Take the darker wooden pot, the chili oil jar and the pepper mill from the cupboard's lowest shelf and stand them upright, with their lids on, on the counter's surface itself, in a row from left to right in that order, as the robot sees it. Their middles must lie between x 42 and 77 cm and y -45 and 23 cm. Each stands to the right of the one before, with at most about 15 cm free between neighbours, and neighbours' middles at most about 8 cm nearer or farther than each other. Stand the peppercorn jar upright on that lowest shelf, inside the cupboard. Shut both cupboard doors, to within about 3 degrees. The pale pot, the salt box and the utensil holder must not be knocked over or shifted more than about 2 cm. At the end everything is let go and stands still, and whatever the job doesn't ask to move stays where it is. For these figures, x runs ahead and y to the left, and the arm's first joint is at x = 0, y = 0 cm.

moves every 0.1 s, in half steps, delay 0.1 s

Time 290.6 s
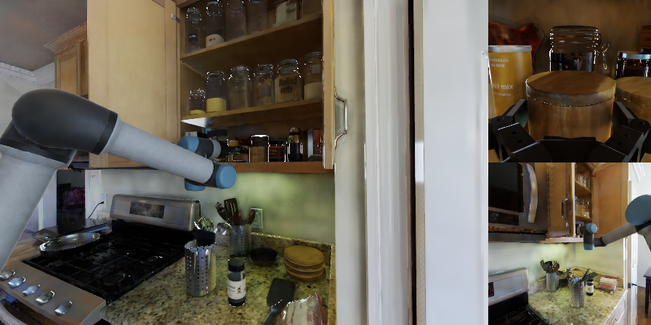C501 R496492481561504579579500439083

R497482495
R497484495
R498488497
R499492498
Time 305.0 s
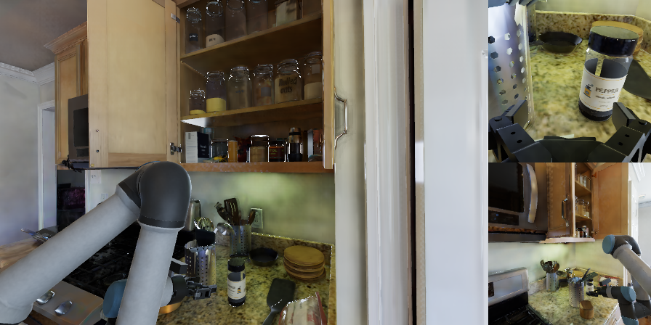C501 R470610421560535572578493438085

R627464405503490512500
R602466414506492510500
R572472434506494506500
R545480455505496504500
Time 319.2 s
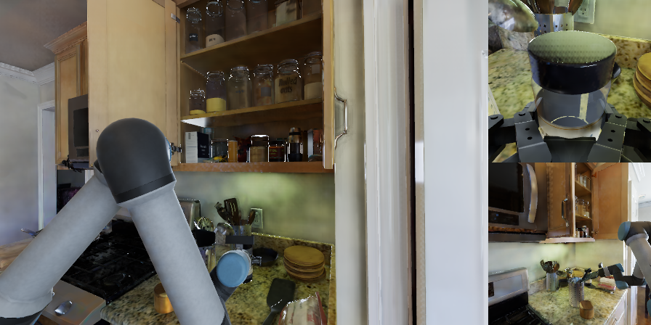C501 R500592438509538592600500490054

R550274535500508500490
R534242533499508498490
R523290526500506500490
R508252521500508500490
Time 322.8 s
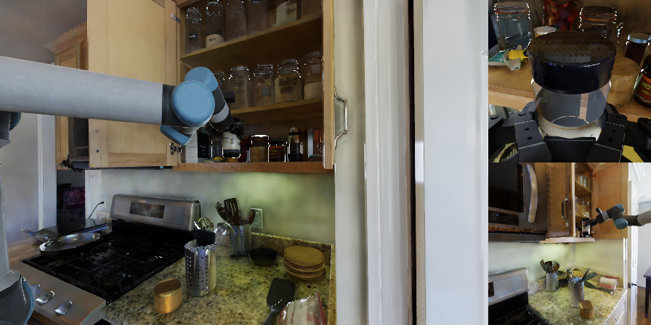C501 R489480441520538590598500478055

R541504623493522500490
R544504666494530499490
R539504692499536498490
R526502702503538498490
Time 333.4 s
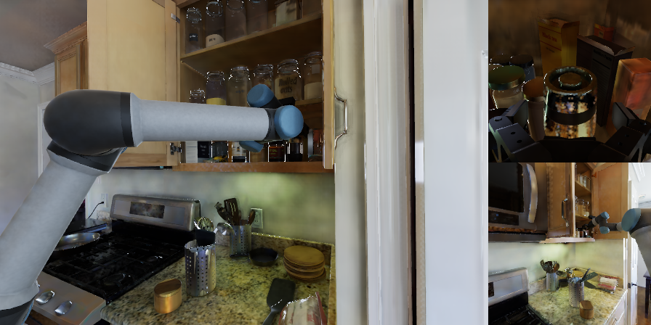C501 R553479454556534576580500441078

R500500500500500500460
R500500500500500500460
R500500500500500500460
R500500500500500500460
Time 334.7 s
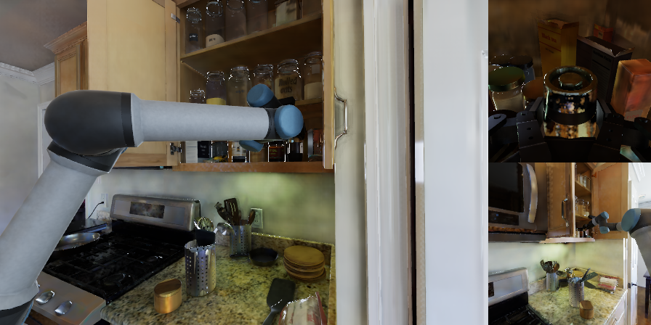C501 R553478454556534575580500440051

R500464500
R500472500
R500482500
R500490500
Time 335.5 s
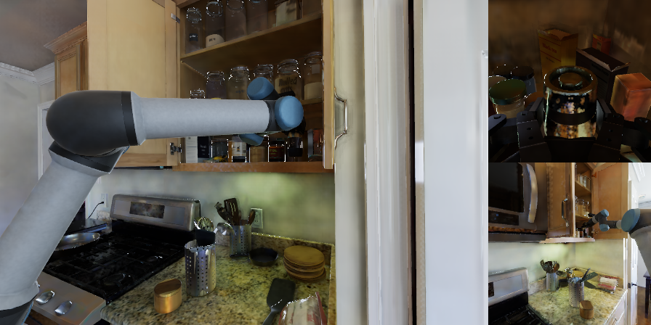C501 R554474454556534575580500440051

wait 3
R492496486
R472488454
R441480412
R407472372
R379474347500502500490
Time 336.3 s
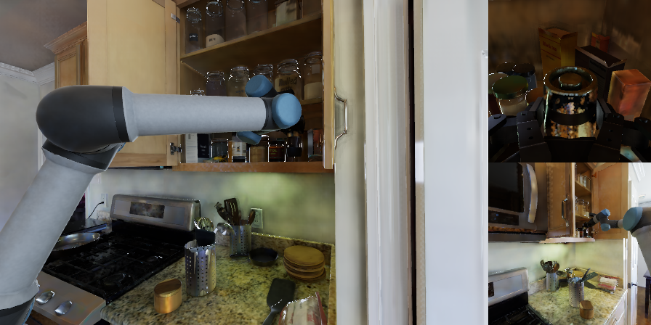C501 R551473450556535575580500440051

R370482347
R386490373
R416494411
R446496447
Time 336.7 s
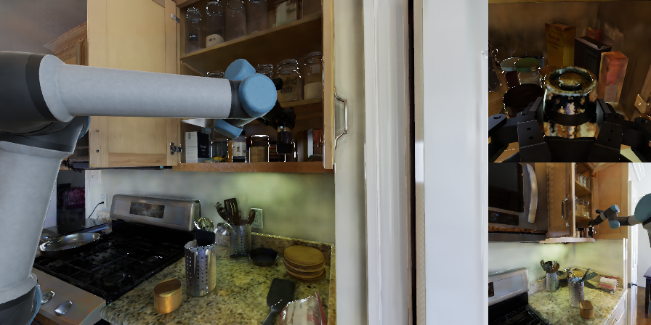C501 R537471433556535575580501440051

R469496470
R483496484
R490496492
R494496494
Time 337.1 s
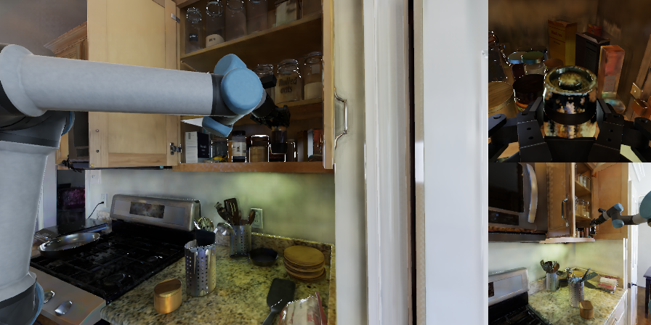C501 R533471428556535575580501440051

R495496496
R496496498
hold
hold
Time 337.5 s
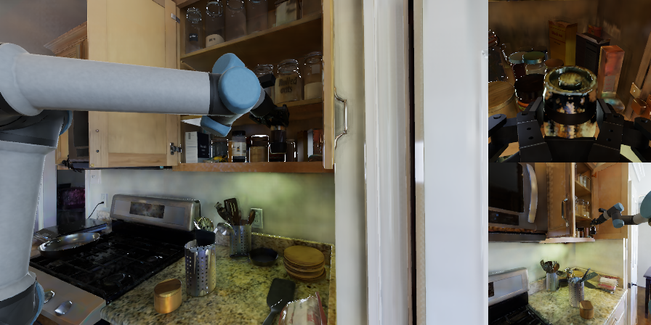C501 R532470428557535575580500440051

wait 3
R506508501
R514528500
R527558502
R543598501
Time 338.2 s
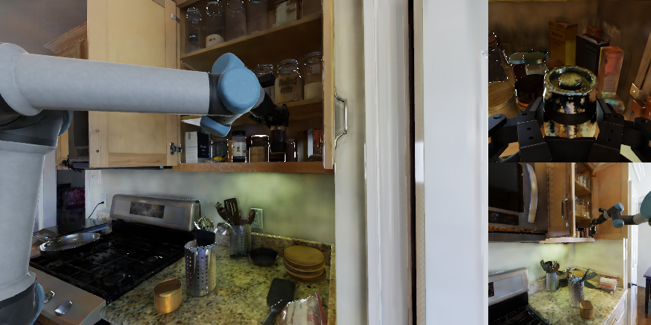C501 R532471428557534575580500440051

R558642502
R567684498500502500490
R569722493
R564754486
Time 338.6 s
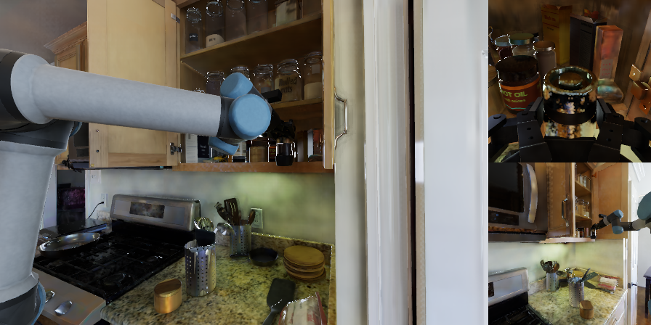C501 R538485428557534575580500439051

R548706487
R537724480
R523742472
R506774464
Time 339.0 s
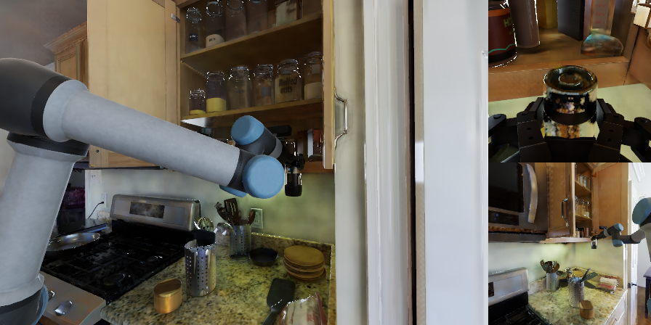C501 R545512426558534575579500439051

R500722469
R481734462
R460742454
R436758446
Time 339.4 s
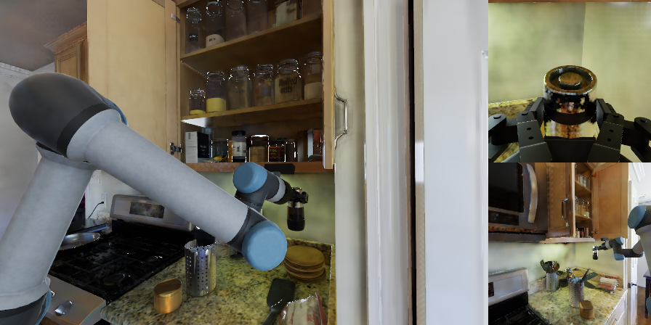C501 R545540422558534575579500439051

R444706455
R425702450499502503490
R406694447
R384696442
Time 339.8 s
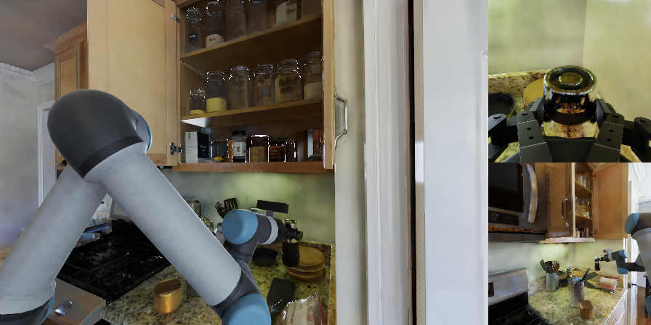C501 R538567416558534574579500439051

R368688438
R356670439
R354644442
R360618448
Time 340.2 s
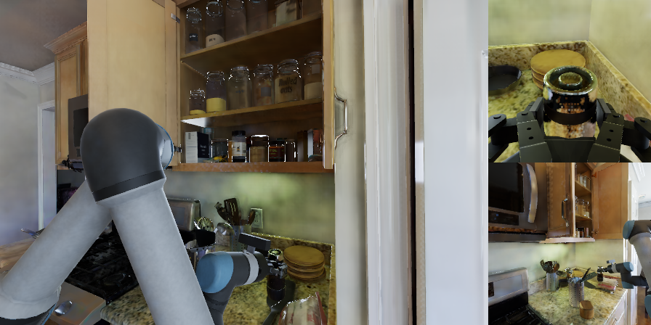C501 R523589409558534574579500438051

R371594455
R387572462
R408554470
R432536478
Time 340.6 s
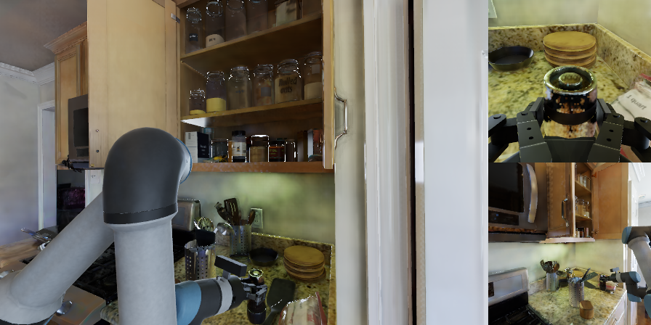C501 R508601404558534574579500438051

R457524487
R474516492
R486510497
R492508498
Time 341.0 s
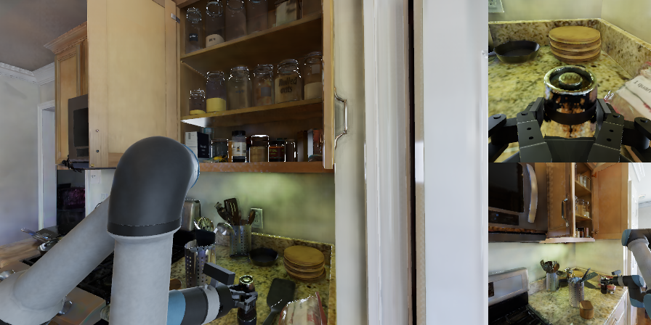C501 R502603402558534574579500438051

R494508499
R497506499
R497506499
R500504500
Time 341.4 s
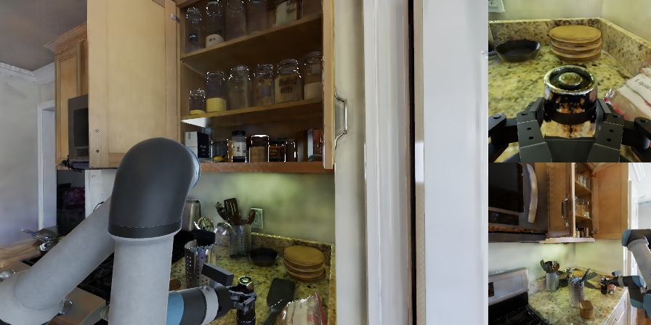C501 R501604402558534574579500438051

hold
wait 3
R500506500
R502510499
R502514499
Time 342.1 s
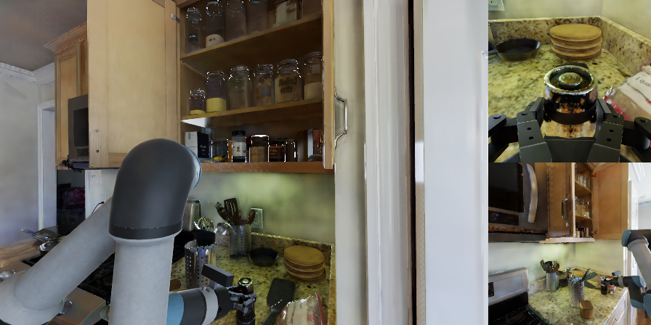C501 R501605402558535574579501438051

R502514499
R502512499
R500510500
R500506500501502497534
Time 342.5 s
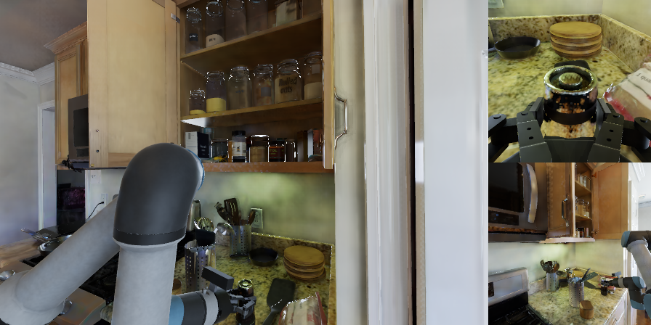C501 R501607401558535574579501438051

R501504502501502497534
R503502501499502498534
R501500502500500500534
R501500502500500500530
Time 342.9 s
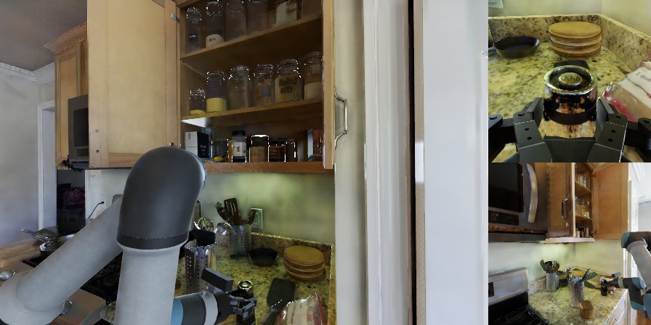C501 R501607401558534574578500438063

R501500502500500500515
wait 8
R497492495
R495486491497500502500
R492476491493500504500
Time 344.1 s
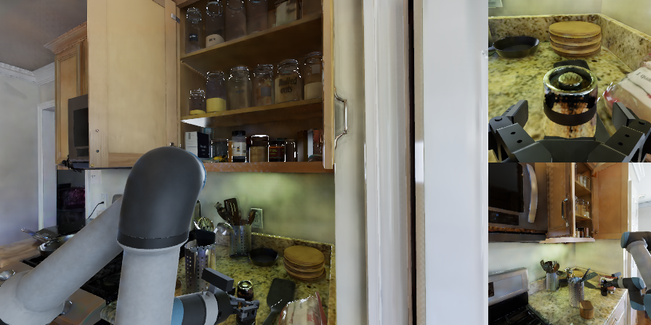C501 R501607402558534574578500438085

R491468489491500508500
R492462491489500509500
R494458490487500510500
R494456490486500511500
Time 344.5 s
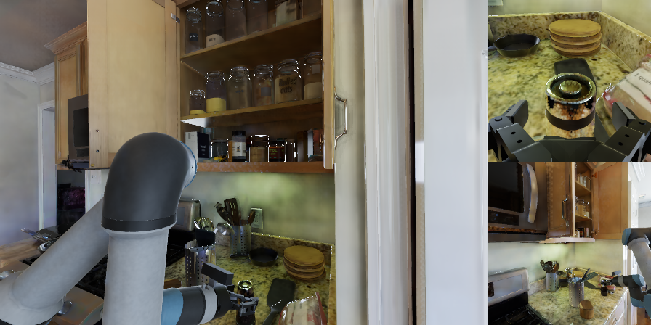C501 R500604401557538572578500438085

R492456491486500511500
R492456491486500511500
R490456492486500511500
R490456492486500511500
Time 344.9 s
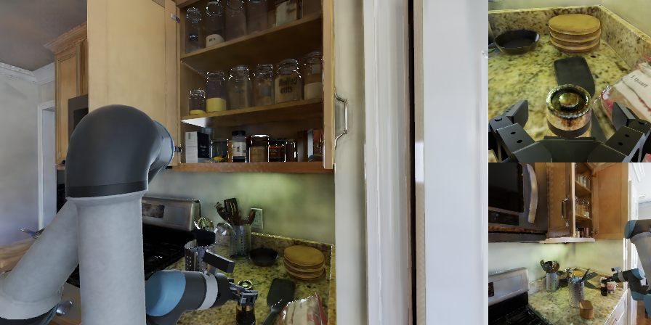C501 R500599399555545570578501438085

R490456492486500511500
R492466495488500507500
R495476496491500505500
R496486498495500503500
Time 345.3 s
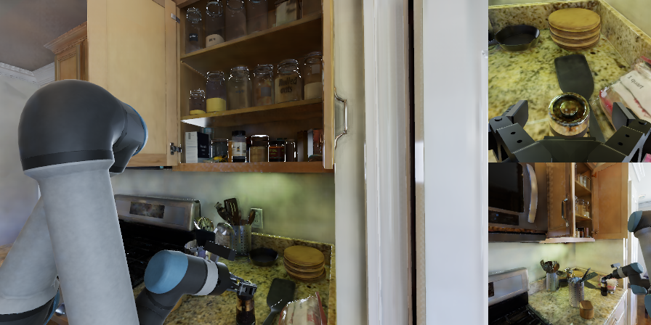C501 R499594399553551567578501437085

R496492498
R497496499
hold
hold
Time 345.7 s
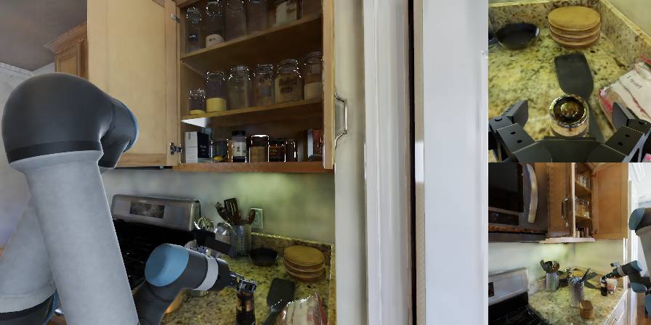C501 R499593398553553566578500437085

hold
R503500501
R513496506500498500500
R529492513500494500500
R550484523500492500500
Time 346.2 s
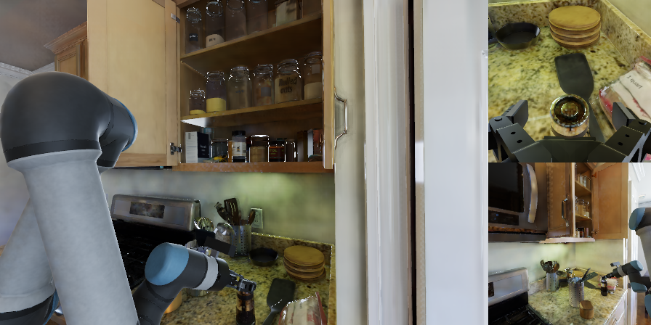C501 R499593399553553566578500438085

R570472534500490500500
R591460545499486498500
R607444556497484499500
R620428565497482499500
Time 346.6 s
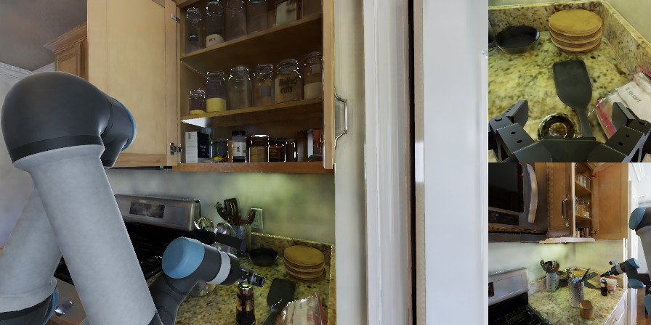C501 R506590402550554568581500441085

R629408571498480501500
R633386578500478500500
R632364583500476500500
R626340586500474500500
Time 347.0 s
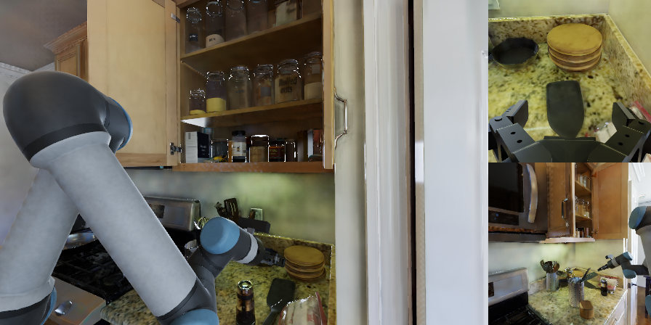C501 R521580410544555571585500448085

R617318590500474500500
R603298591500474500500
R588282589502474499500
R569268584502474499500
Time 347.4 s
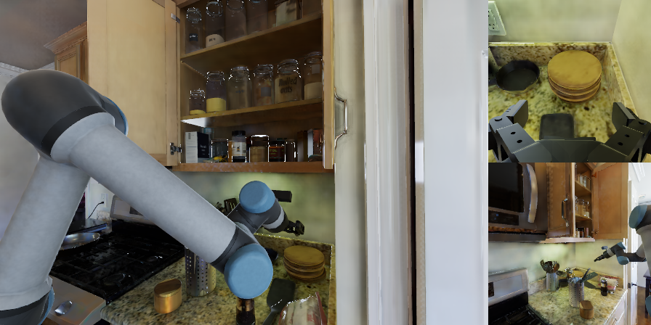C501 R536560421536555575590500457085

R548258581502474499500
R527254575502474499500
R507254569502476499500
R490258560502476499500
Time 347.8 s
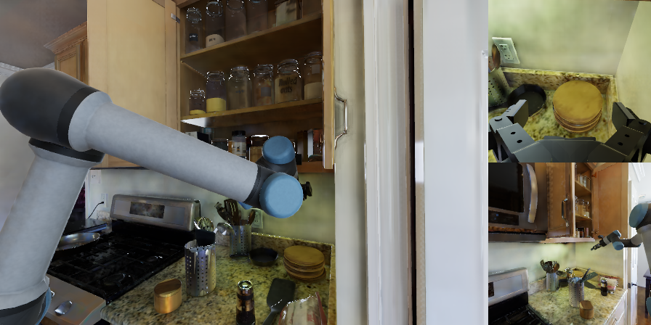C501 R543533431527555579594500467085

R476268552502478499500
R464282544503480498500
R457300536503482498500
R452322529503484498500
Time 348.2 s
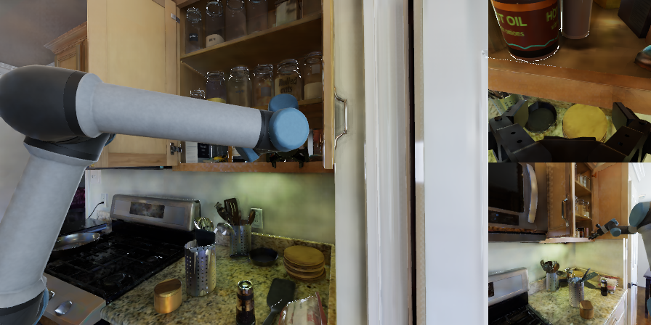C501 R541505437520554581597500476085

R454350524502486499500
R458380516502488499500
R468412513502492499500
R479442508
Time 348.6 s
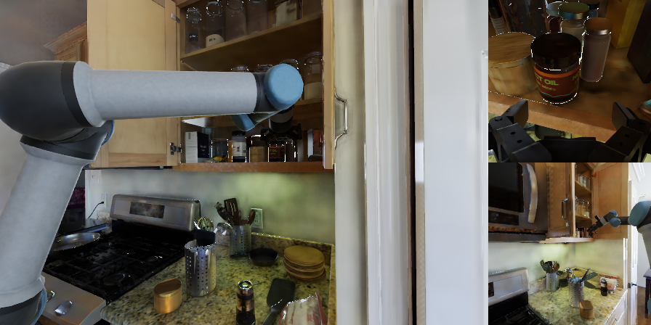C501 R535487440515554583598500482085

R489464505
R495480503
R498488501
R500492500
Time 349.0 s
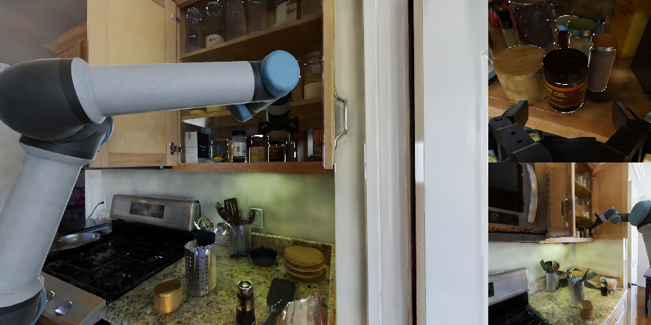C501 R533482441514554583599500483085

R500494500
R500494500
hold
hold
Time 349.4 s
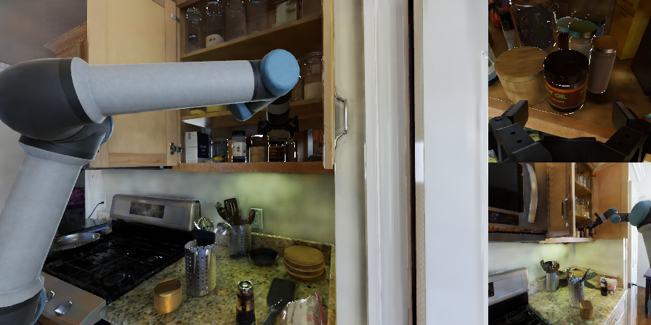C501 R533481441514553583599500483085

hold
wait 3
R503508508498496501500
R503514517498492501500
R504520526498488501495
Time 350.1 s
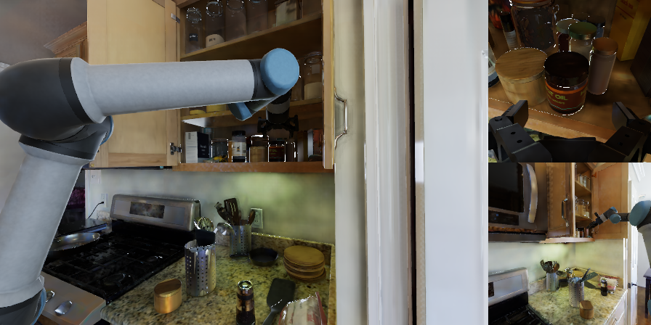C501 R533481441514553584599500484085

R507528534497486502495
R507532538497484502492
R507534538497484502490
R506536541497486502495
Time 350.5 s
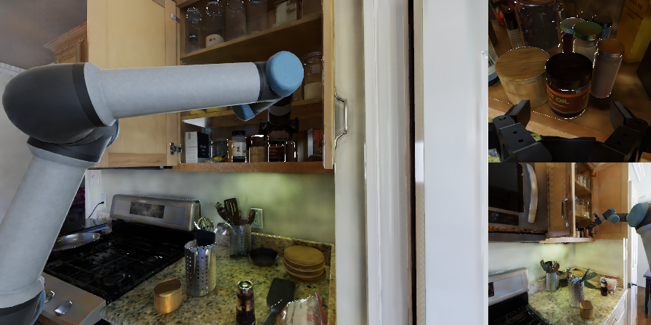C501 R533482444509554584599499489080

R506536541497486502495
R506536541497488502500
R505538542497490502500
R505538542497492502500
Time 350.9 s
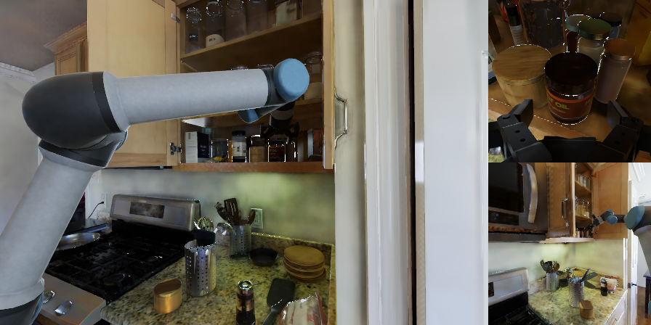C501 R534485449505555584600499495075

R504538540
R504538540
R503536538
R504530533
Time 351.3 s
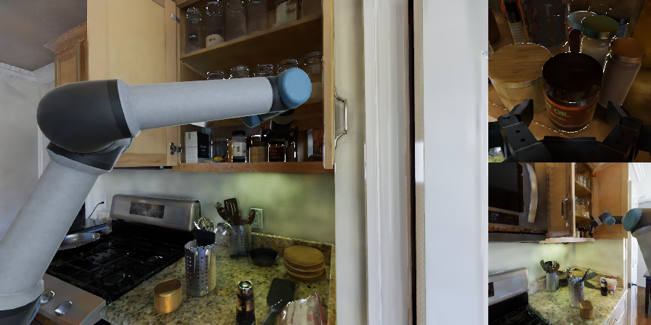C501 R534488453502555583600500497075

R505530530
R503528528
R504526526
R503526524
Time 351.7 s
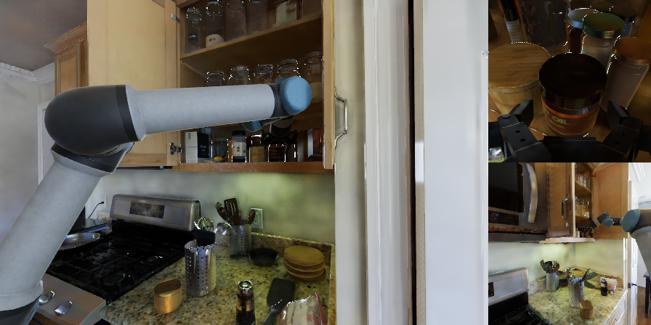C501 R534491457502556583600500498075

R505526523
R504522518
R504522518
R503520517
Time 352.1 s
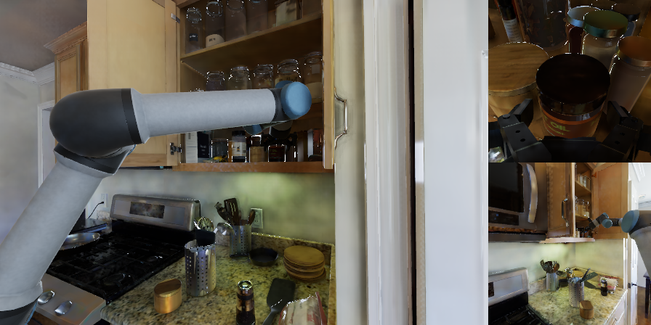C501 R534492459502556583600500498075

R504518514
R502516511498500501460
R503516508498500501460
R503514505498500501460
